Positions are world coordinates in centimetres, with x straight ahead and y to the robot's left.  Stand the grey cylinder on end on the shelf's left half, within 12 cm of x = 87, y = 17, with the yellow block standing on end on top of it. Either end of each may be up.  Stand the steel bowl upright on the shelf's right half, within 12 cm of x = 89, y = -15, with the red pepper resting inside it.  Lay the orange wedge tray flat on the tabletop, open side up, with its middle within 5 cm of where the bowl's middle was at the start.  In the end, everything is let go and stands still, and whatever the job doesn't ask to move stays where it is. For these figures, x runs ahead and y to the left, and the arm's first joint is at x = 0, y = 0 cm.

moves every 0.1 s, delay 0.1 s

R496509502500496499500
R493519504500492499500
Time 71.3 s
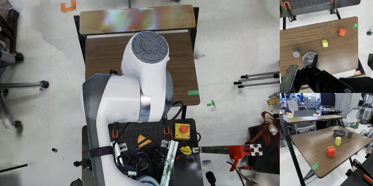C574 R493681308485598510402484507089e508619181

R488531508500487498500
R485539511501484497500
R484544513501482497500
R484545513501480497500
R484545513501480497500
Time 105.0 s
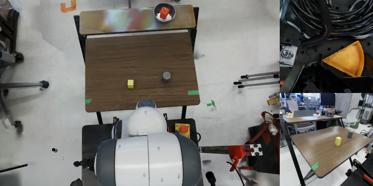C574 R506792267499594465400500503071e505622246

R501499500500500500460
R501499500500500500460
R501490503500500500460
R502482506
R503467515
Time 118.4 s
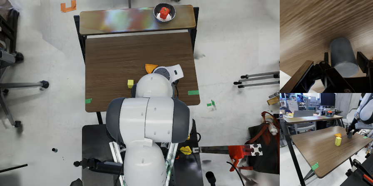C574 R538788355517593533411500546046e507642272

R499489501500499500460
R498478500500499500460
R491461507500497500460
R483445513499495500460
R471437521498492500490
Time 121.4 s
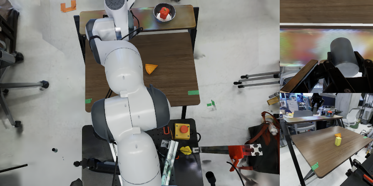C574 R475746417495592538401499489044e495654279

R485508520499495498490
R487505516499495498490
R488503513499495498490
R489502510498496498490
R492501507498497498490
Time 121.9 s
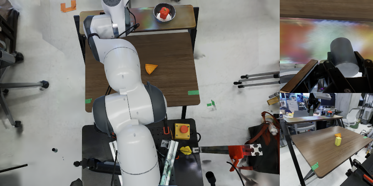C574 R471749423493592538401499486044e494662283

R492501506498497498490
R492502506499496498490
R491502506499496498490
R492502504499497498490
R494501502499497498490
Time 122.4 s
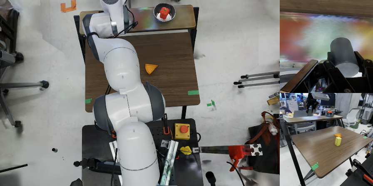C574 R469750425493592538401499485044e493666285

R496499500498497498490
R496498499498497498490
R496497498498497498490
R496498498499498498490
R497498498
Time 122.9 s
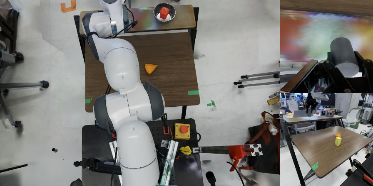C574 R468750426493593537401499483044e493668286

R498500499
R499500499
hold
hold
R502500500
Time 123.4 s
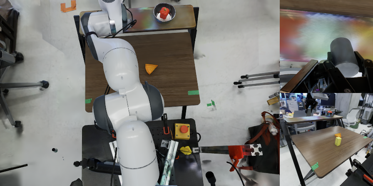C574 R467750425493593537402499482044e493668286

R503500500
hold
hold
hold
hold
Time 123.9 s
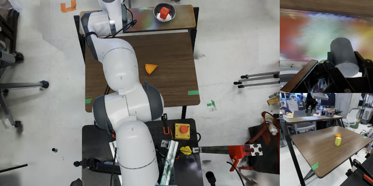C574 R468750426494593537402500482044e492669286

hold
R499504501
R499509502
R499512503
R499513505
R500512506
R500511506
R500509506
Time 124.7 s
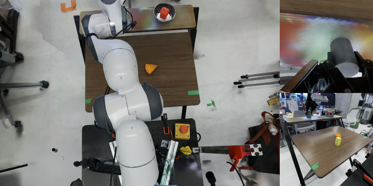C574 R468755425494593535402500482044e492670286

R499507506
R499504506
R500504505
R500504504501500500535
R500505504501500500535
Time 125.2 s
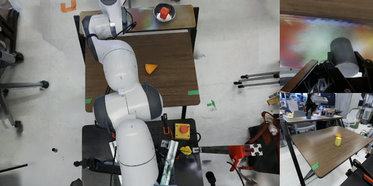C574 R467756425494593535402500482044e492672287

R500504504501500500535
R500504504501500500526
R501492500501500500518
R501481495501500500509
R503468485
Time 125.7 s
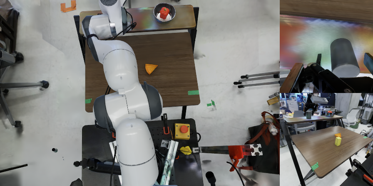C574 R467756426494593536402500482079e492670286

R506458475
R509464460500502500492
R512474447499503500492
R514491438498504500495
R515503432498505500500
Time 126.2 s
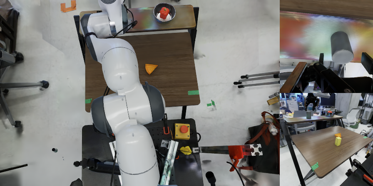C574 R469746420494592538402501483071e493659281

R515510430498506500500
R515511429499506501500
R514510430499506501500
R514508430499506501500
R514506431499506501500
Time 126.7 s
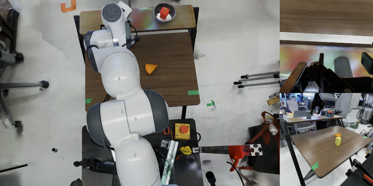C574 R474752403496593537401501487071e494645273

R513505431499506501500
R513505432499506501500
R512506433500506501500
R512506434500506501500
R511506434500505501500
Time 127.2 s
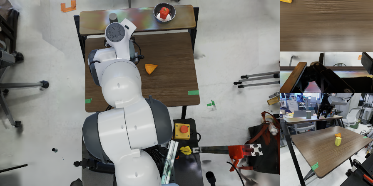C574 R479756385498593537400501493071e494636264

R511506434500505501500
R511505435500505501500
R511505435500506501500
R510505436500506501500
R509507437500505502500
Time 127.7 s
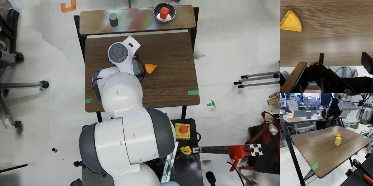C574 R484761367501593537400502498071e494630257

R508509438500505502500
R508511442500505502500
R507511447501505502500
R504510455501504503500
R502509462501503503500
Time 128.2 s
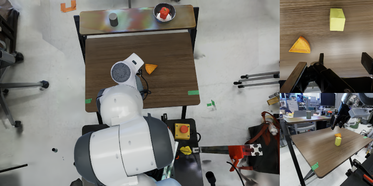C574 R488767352503593537400503502071e493628253

R501507468500503503500
R501505473500502502500
R499503477500502502500
R498503480501502502500
R498502482501502502500
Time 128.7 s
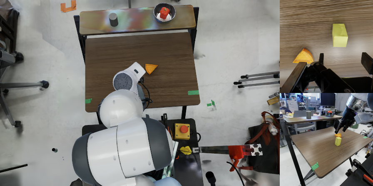C574 R489771346504593537400502503071e492627252

R498503483501502502500
R499504483500502502500
R499505484500502502500
R499504486500502502500
R498503488500502502500
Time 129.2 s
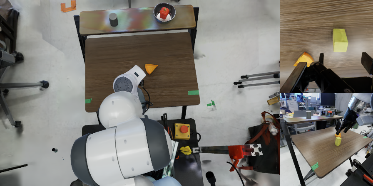C574 R489772343504593537400502504071e491627252

R498502490501502502500
R498502491501502502500
R498502491
R498502491
R498501492
